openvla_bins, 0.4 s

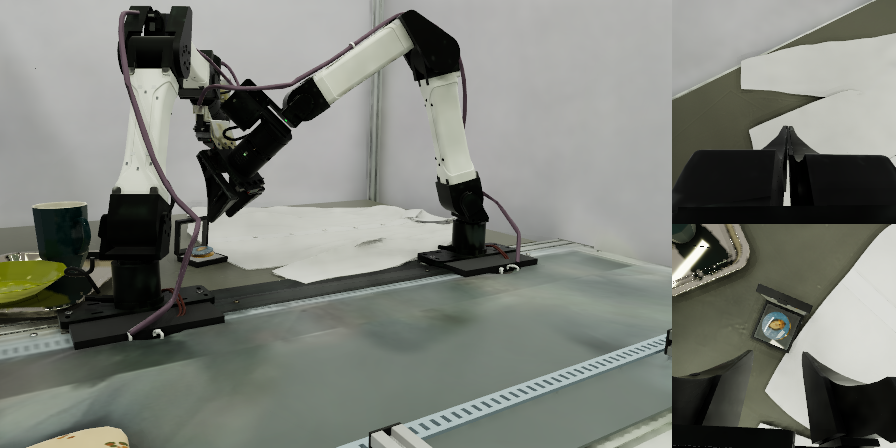R -212 -26 1016, -71 57 41, 39 -17 91, 54. L -278 -183 1315, -2 25 97, 100 0 2, 0. Camera 273, 1 -98 -19

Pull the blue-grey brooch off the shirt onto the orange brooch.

128 129 128 128 129 128 158 128 128 128 128 128 128 0
